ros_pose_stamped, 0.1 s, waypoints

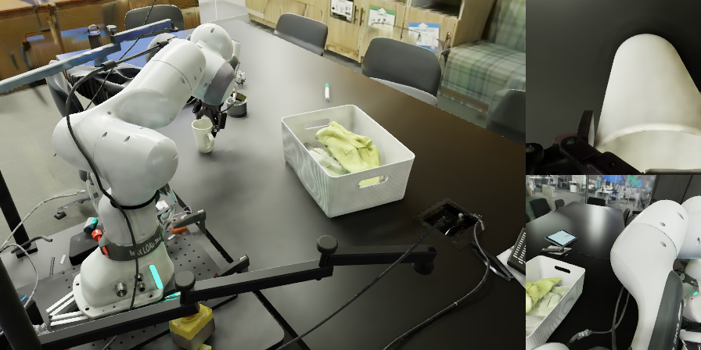R 435 561 77, -37 0 -93, 21 -97 -8, 89. Camera -144 -734 879, 44 69 -58, 84 -54 0
pose: {position: {x: 0.4349, y: 0.5611, z: 0.0771}, orientation: {x: -0.976, y: -0.111, z: 0.185, w: 0.022}}
gripper: {position: 0.0894}

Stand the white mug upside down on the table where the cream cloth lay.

pose: {position: {x: 0.4373, y: 0.5649, z: 0.0749}, orientation: {x: -0.976, y: -0.108, z: 0.186, w: 0.030}}
